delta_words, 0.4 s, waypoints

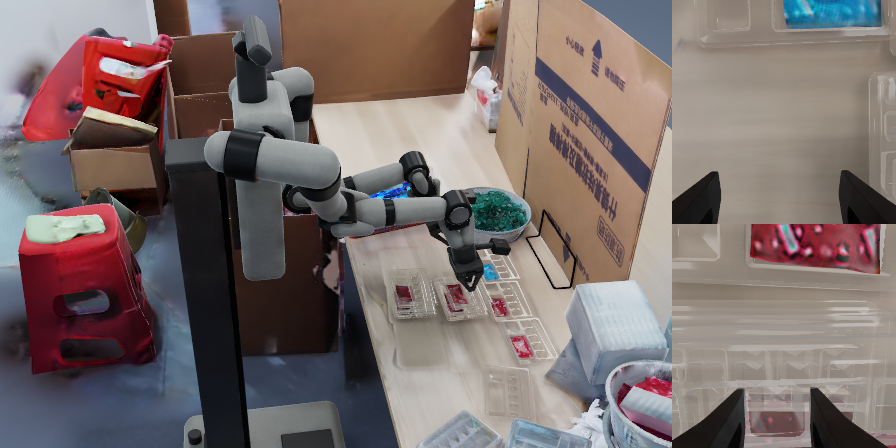R 331 1207 1502, 23 97 4, 15 1 -99, 28. L 289 1172 1658, 41 91 5, 11 1 -99, 51. Base. Camera 1283, 0 56 83, 100 0 0

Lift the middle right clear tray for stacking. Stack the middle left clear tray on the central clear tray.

R away 12 cw 1 close 2 L left 3 up 1 away 12 tipright 1 open 1
